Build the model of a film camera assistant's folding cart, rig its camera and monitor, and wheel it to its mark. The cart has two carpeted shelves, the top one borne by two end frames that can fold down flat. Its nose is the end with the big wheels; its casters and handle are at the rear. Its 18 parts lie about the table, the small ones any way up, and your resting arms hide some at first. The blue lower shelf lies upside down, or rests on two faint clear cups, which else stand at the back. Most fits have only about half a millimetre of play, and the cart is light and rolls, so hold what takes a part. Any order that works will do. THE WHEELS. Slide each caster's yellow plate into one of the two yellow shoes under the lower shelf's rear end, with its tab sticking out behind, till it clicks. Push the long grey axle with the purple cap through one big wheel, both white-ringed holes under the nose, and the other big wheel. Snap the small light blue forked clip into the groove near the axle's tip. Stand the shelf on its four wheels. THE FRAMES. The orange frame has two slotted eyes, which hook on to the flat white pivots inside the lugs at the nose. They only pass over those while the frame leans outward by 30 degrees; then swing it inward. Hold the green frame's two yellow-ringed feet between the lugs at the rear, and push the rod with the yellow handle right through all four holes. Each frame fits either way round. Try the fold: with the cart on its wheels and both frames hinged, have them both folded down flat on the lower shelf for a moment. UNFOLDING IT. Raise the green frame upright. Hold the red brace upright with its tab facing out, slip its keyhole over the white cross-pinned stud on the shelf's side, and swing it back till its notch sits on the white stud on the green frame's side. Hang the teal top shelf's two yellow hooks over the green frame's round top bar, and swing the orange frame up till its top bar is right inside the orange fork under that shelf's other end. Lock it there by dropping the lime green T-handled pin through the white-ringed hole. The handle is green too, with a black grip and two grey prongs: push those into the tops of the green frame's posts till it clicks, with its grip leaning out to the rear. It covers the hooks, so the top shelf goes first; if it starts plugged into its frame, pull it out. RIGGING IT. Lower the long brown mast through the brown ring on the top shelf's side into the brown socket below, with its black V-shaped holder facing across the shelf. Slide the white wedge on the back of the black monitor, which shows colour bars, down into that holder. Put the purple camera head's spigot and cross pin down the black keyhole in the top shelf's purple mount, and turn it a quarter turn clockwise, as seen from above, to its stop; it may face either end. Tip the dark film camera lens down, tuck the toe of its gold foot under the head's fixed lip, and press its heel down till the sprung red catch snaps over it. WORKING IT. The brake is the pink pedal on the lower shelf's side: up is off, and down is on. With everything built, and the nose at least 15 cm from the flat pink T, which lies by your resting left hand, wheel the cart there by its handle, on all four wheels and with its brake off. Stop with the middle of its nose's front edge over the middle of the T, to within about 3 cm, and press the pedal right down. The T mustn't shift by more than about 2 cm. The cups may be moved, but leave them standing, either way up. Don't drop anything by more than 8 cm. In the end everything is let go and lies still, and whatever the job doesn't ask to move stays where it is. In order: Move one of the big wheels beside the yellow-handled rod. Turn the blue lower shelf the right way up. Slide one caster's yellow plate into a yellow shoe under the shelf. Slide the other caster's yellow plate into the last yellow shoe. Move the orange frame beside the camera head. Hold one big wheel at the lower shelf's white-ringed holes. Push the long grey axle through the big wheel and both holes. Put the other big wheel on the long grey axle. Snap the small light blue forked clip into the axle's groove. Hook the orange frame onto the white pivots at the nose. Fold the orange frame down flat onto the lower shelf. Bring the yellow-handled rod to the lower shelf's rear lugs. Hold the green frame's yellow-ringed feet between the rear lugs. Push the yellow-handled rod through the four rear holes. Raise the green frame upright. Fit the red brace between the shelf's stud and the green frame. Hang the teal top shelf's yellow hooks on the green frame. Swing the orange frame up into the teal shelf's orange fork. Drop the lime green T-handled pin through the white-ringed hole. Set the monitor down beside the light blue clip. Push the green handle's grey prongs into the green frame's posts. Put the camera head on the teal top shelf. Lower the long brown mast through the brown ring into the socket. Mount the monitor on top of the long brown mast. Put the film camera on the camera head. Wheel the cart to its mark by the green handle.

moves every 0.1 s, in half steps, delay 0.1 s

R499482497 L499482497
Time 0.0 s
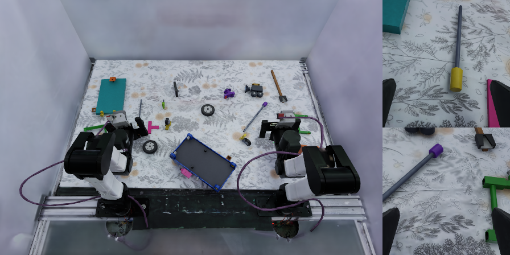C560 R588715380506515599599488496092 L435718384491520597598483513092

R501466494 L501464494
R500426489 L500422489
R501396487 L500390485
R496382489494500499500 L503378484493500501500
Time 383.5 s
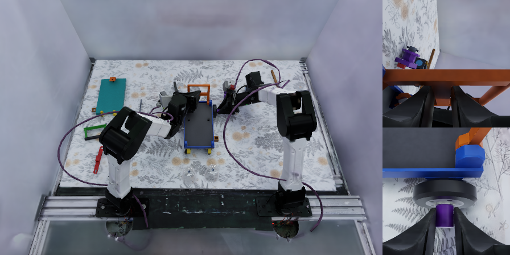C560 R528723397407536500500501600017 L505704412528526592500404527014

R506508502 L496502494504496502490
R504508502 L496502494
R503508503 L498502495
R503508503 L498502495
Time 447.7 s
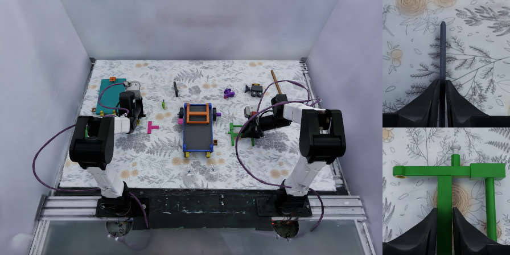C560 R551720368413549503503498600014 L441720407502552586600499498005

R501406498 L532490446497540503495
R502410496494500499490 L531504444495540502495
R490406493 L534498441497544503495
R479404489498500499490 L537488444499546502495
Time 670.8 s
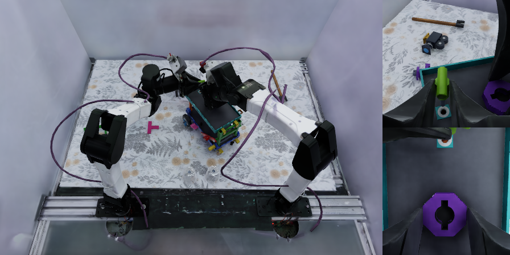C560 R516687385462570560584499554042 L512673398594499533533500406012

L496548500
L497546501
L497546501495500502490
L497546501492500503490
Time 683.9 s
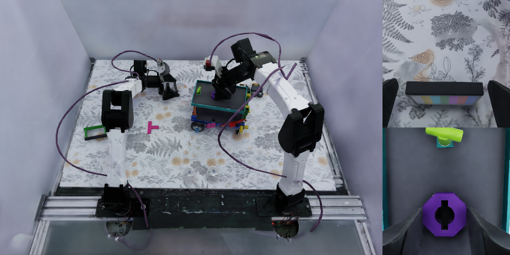C560 R522687392431571515520499598042 L485723434595525521521500402087

hold
L501498498500500500460
L501498498500500500460
L501498498500500500460
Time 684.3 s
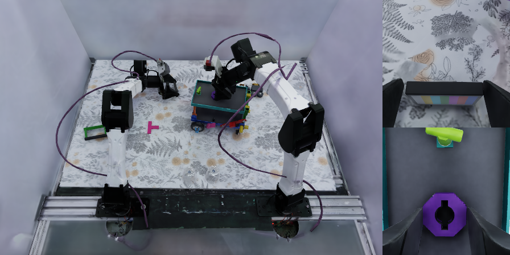C560 R522687392431571515520499598042 L485723434595525521521500402063

L500496500500500500460
L500496500500500500460
L500496500500500500460
hold
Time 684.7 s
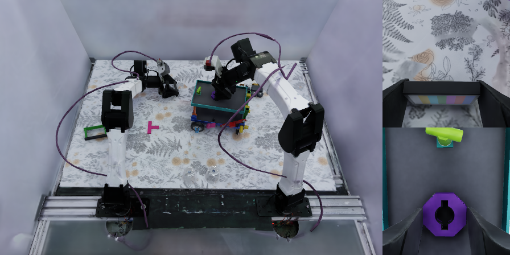C560 R522687392431571515520499598042 L485723434595525521521500402063

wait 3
L501478498
L501460498
L495440465
L492422433
L489416410
L489412415509500500490
L488420423513500499490
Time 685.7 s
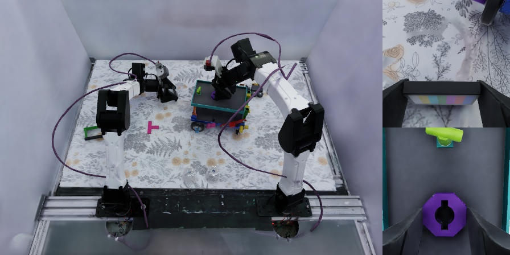C560 R522687392431571515520499598042 L485717420594527519521493403063

L489444454515500500490
L490454452513494499490
L492456448515486500490
L492456429513480499490
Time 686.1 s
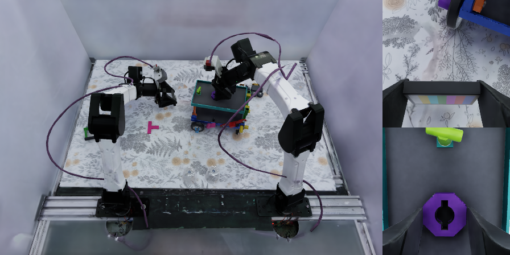C560 R522687392431571515520499598042 L484714408594528520523492403063

L495444461518484499490
L502436470522474499490
L505446467520464500490
L503464462513466499490
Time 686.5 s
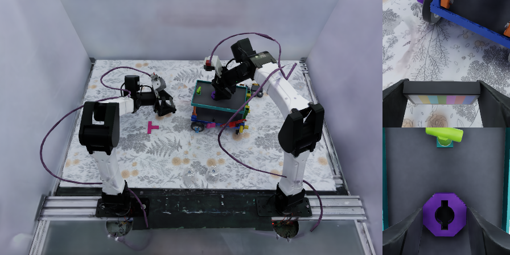C560 R522687392431571515520499598042 L483711397591528530533494406064

L506456472514458497490
L503448488519450497490
L502460475516442498490
L505458474516438498490
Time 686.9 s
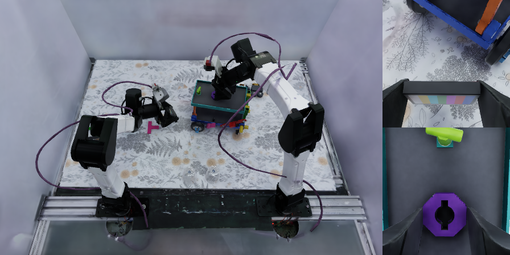C560 R522687392431571515520499598042 L486711386584531545549494413064

L503452488517434496490
L497454492517432496490
L492460492515428496490
L491464490513428495490
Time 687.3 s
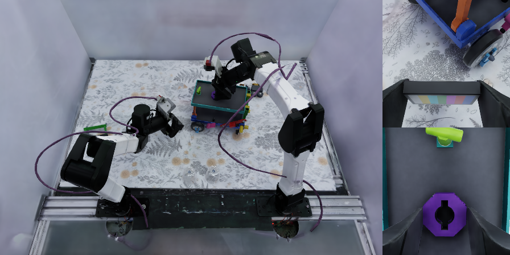C560 R522687392431571515520499598042 L489710378570532564568498427064

L492468488512426492490
L490470487512424492490
L496478485512420492490
L501484483512420492490
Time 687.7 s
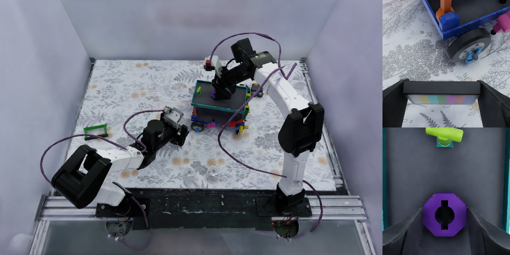C560 R522687392431571515520499598042 L494711370551533579584500446064

L509500493513432490490
L509514508510444491490
L513512521511456490490
L519492528515466485490
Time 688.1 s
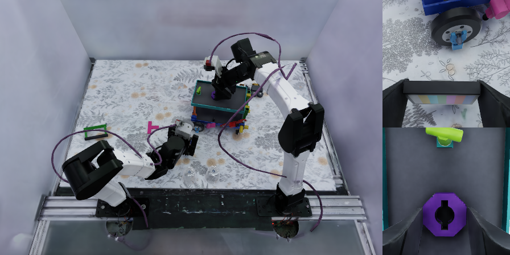C560 R522687392431571515520499598042 L497720365532536588593506464064

L527474529518474479490
L527472527518482479490
L519476526515484480490
L518478523514488482490
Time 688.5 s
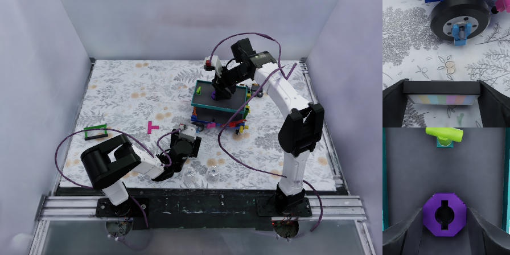C560 R522687392431571515520499598042 L499723366527533590595505470064

L516474522512490483490
L515480520511492485490
L512486518509492489490
L510490517509492489490
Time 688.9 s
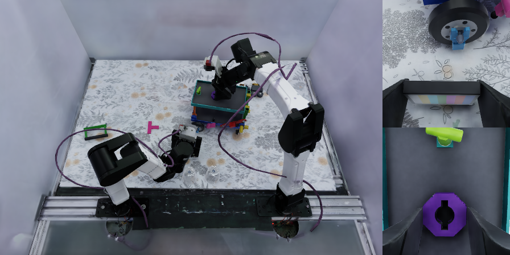C560 R522687392431571515520499598042 L500723366527530592596502471064

L507494514508492492490
L505494513505494493490
L504494511504494495490
L502494510503494497490
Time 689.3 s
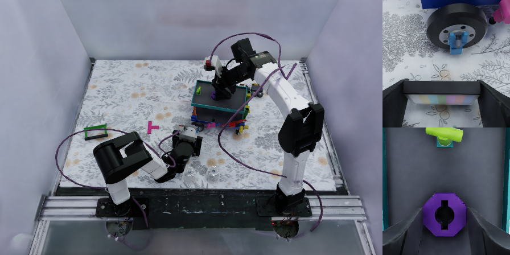C560 R522687392431571515520499598042 L501723367527528592596501472064

L502494510503494497490
L502492510503494497490
L502492510503496497490
L502494510
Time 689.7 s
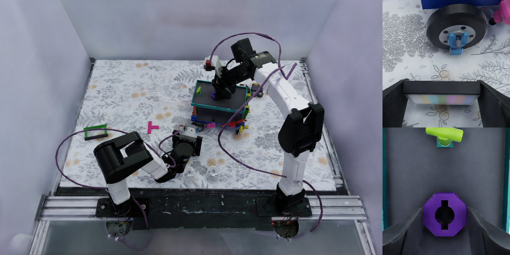C560 R522687392431571515520499598042 L501723367526528593596500473064

L501494507
L501492507
L500494504
L500494504
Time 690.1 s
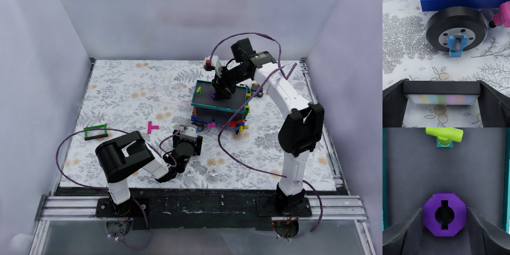C560 R522687392431571515520499598042 L502722368525527593596500474064

L501494503
L501494503
L501494503
L502494501
L502496501
L502496501
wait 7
L500498500500500500516
L500498500500500500516
L500498500500500500515
hold
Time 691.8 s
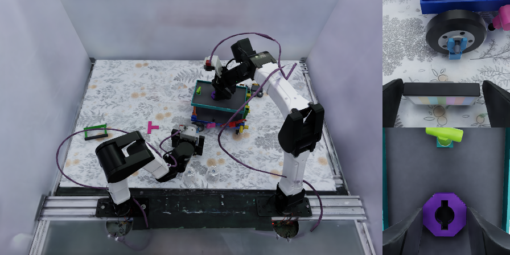C560 R522687392431571515520499598042 L502722368525526593596500474079

hold
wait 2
L497494492
L496488485
L491482474
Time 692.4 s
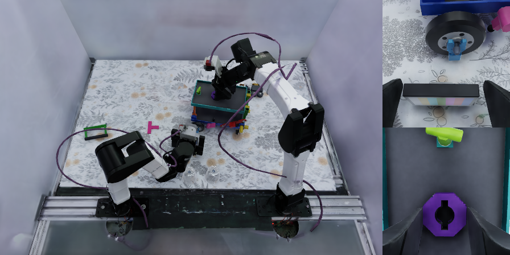C560 R522687392431571515520499598042 L502720368526525593597498474079

L486486466
L480494461495498507500
L474506460493498510500
L472520468492496509500
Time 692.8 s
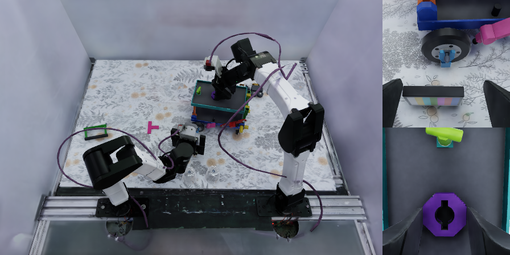C560 R522687392431571515520499598042 L503713364527522594596496473079

L475530478491496511500
L476536485491496511500
L480536487492498509500
L483532488492498508500
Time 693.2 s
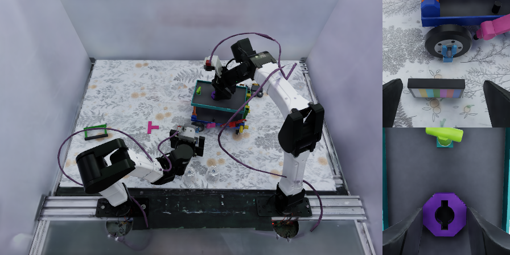C560 R522687392431571515520499598042 L502713363526523594597498474079

L483530488493500506500
L487526490495500507500
L492518494
L499508497
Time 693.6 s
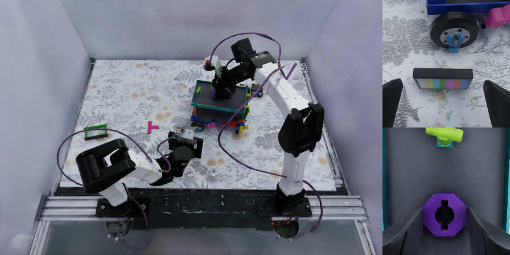C560 R522687392431571515520499598042 L500716362525526593597499474079

L500504500
L500504500
L500504500
L500504500
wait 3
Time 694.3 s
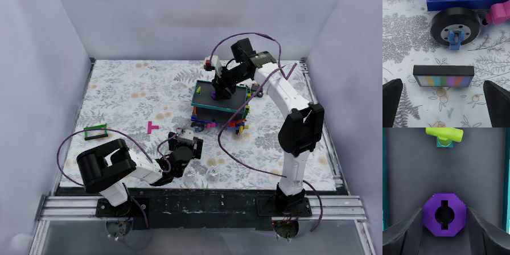C560 R522687392431571515520499598042 L500716362525526593597500474079

hold
hold
R500500500500500500516 L488500502497504503460
R500500500500500500516 L474500504492506508460
R500500500500500500516 L447500507486514518469
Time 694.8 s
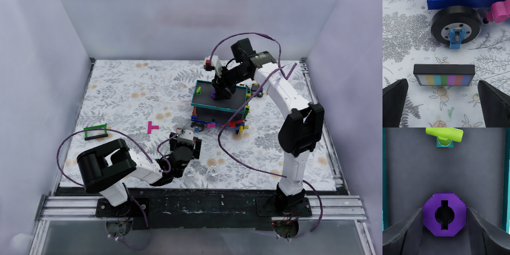C560 R522688392431571514520500598055 L499718361526528593596501473040

R497490501 L425494511482522523500
R499490502 L440496507484520521500
R499492502 L441510501479528528500
R499492502 L441524494474534535500
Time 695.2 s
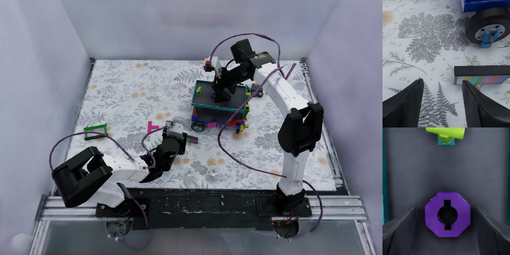C560 R522688392431571514520500598057 L488714364527534590595504470037

R499492502 L441524494475530533500
R499492502 L434514497476532531500
R499492502 L436516492473538532500
R499492502 L445512496475534528500
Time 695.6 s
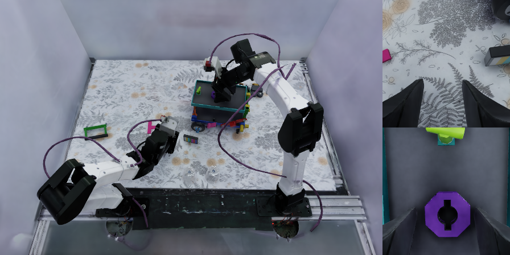C560 R522688392431571514520500598057 L476718365529549582591513460037

R504486502 L444500500477534527500
R507478499 L450492500477540527500
R509476500 L456490501480536522500
R511466496 L445488502480536522500
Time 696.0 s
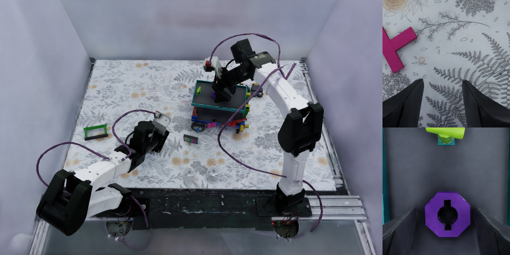C560 R523688392432572514520501598057 L464720366528563573585520451037

R514456497 L444490498477540523500
R511454500505498504500 L451490498480536520500
R509448504506498507500 L444494498480538522500
R507448503508496508500 L441498494477540523500
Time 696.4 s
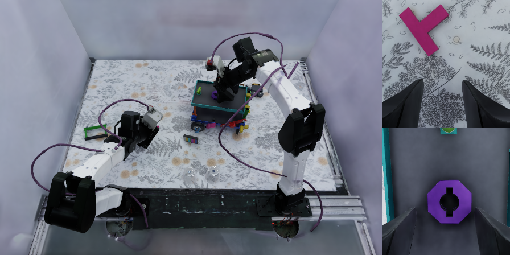C560 R525686391434574513521502598057 L455720367528573563576523440037

R504452502508496508500 L447494497479536519500
R501460503508494508500 L441490501479536519500
R495466502507494509500 L440490498478538521500
R491468505509494510500 L446490498481534518500
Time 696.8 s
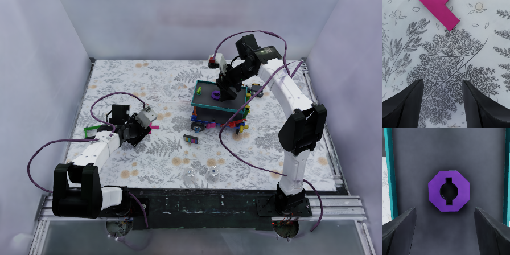C560 R527684390434574512522503598057 L444721368525583550566524429037

R491468507509494510500 L440492498479534519500
R488468508509496510500 L436492496476536520500
R489470506509496510500 L444490498480530515500
R490478502505496509500 L435492498479532517500
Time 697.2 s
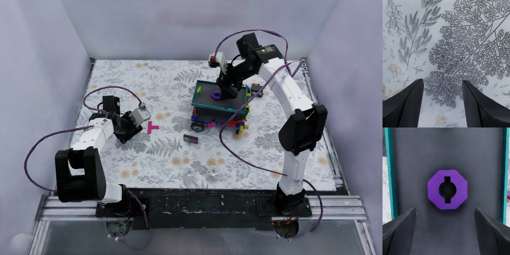C560 R527682391433573514521501598057 L433722369520590538555522419037

R491486500504496506500 L429492493476532520500
R495488502505498504500 L434490496479528519500
R497490503 L425490498478528521500
R497494503 L427490492477528523500
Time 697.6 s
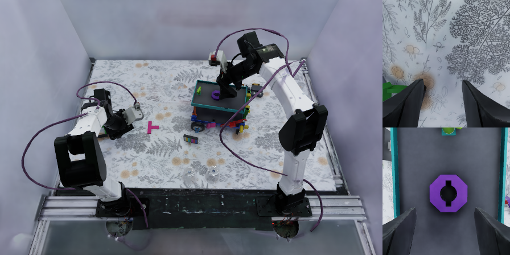C560 R526681391431572513519501598057 L423722370515595527543519412037

R499494502 L431490494478526521500
R499494502 L435490494479524519500
R500496500 L446490490480522515500
L450488489482518512500
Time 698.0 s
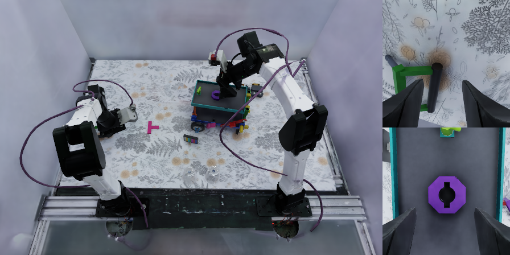C560 R526680391431571513519500598057 L413723370506598517532515406037

L456490490484516511500
L464490489486514507500
L476490490489510504500
L478488490490508502500
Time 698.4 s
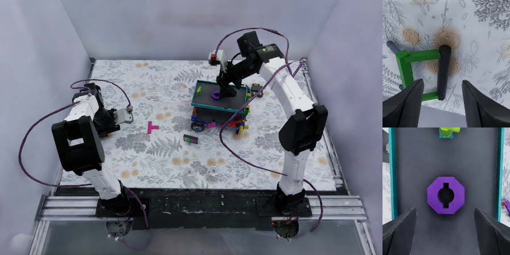C560 R526680391431571514519500598057 L407723371501599512525512404037

L480488491492508503500
L476488494490508502500
L476490494490506502500
L479490493490506502500
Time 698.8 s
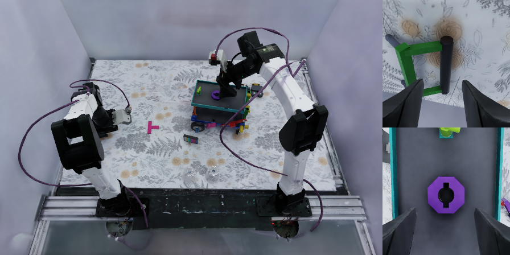C560 R526680391431571514519499598057 L405723371498599510522510403037

L484490491493504501500
R502504501 L491490490494504499500
R500504500 L493488491
R500504500 L495490491
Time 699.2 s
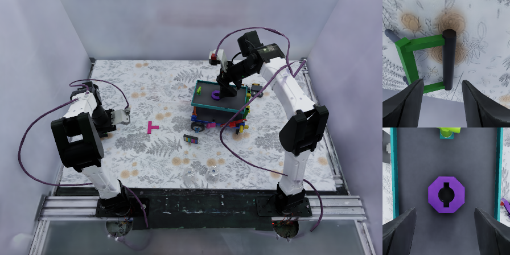C560 R526679391431571514519499598057 L403723371496600509520509403037

R500504500 L495490491
R502504501 L497490492
R502504501 L497492492
R502504501 L501494494
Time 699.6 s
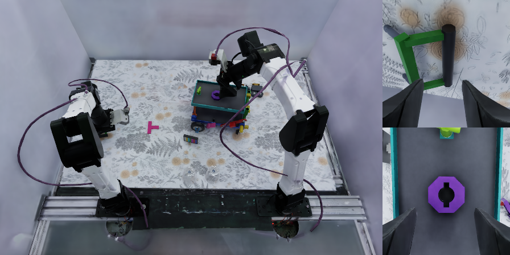C560 R526679391431571514519499598057 L402722370496600508520508402037

R502504501 L504500495
R502504501 L505500498
R500504500 L506502501
R500504500 L504502502
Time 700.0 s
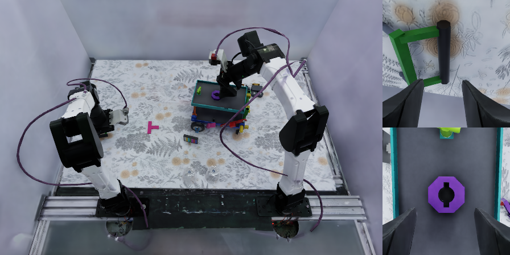C560 R526679391431571514519499598057 L402721369497600506520506402037

L503500503
hold
hold
hold
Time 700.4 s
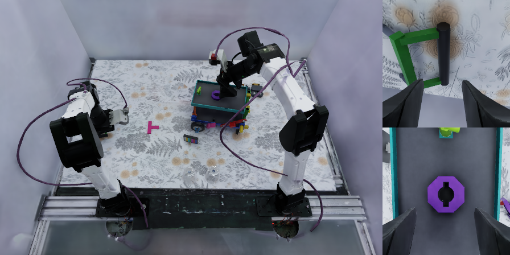C560 R526679391431571514520499598057 L403722369498600506520507402037

hold
L501516503503498499500
L501530503505498498500
L502530501
L502540496
L501538498503500499500
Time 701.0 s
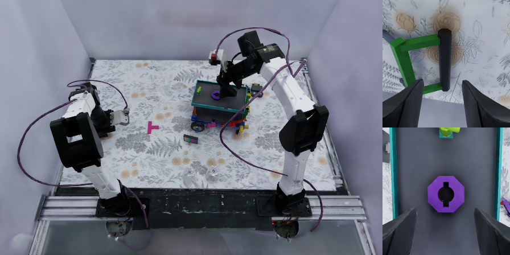C560 R526679391431571514520499598057 L403724370499600508520508402037

L498540499
L499538497503498499500
L498528499
L499526497
